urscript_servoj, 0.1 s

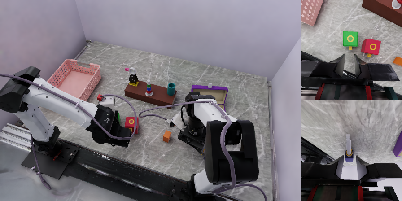R joints 21 83 48 -59 5 -55, 192 -278 53, -2 -10 -100, 97 -24 0, 43. L joints -79 93 57 -67 -47 -109, 142 98 76, 69 29 -66, 40 -92 2, 33. Camera -211 -204 799, 59 21 -78, 33 -95 -1
servoj([0.3638, 1.4513, 0.8404, -1.0219, 0.0835, -0.9598]) # right
rq_move(131) # right
servoj([-1.3798, 1.6314, 0.9960, -1.1771, -0.8225, -1.9024]) # left
rq_move(160) # left

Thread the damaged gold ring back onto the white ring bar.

servoj([0.3553, 1.4549, 0.7941, -0.9649, 0.0830, -0.9430]) # right
rq_move(130) # right
rq_move(158) # left
